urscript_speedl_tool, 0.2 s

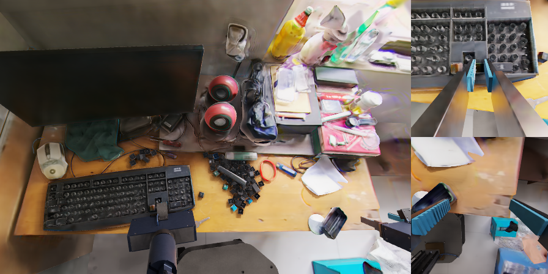R 628 656 -9, -2 96 29, 99 -1 11, 91. L -41 712 27, -6 87 50, 99 -1 14, 14. Camera 735, 11 93 34, 99 -12 0

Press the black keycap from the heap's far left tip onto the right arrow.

speedl(in_tool([0.000, 0.000, 0.000, 0.00, 0.00, 0.00]), a=5) # right
rq_move(2) # right
speedl(in_tool([-0.001, 0.001, 0.004, 0.00, -0.01, 0.01]), a=5) # left
rq_move(180) # left
